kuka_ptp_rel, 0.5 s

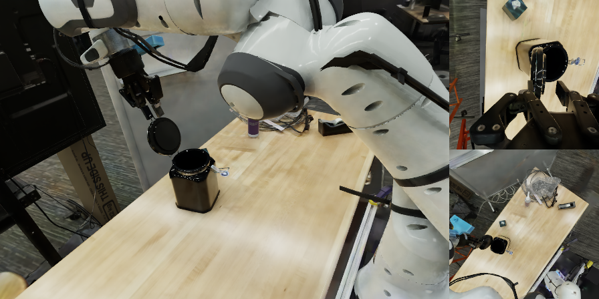R joints 26 44 -45 -55 23 71 -107, 638 12 281, -34 -4 -94, -93 -10 34, 37. Camera 112 421 599, 48 -66 -58, -83 -55 -6

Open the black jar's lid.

PTP_REL {A1 -0.27, A2 0.22, A3 0.16, A4 0.44, A5 0.11, A6 -0.07, A7 0.09}
GRIP(36.4)
